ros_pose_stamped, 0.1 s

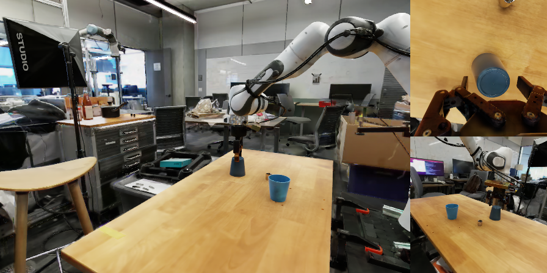R 649 -150 76, -3 2 -100, -27 96 2, 87. Camera 252 812 400, 51 -84 -20, -86 -52 0
pose: {position: {x: 0.6487, y: -0.1502, z: 0.0758}, orientation: {x: 0.135, y: -0.991, z: -0.010, w: 0.013}}
gripper: {position: 0.0869}

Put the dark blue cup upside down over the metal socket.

pose: {position: {x: 0.6546, y: -0.1516, z: 0.0638}, orientation: {x: 0.136, y: -0.991, z: -0.006, w: 0.001}}
gripper: {position: 0.0876}
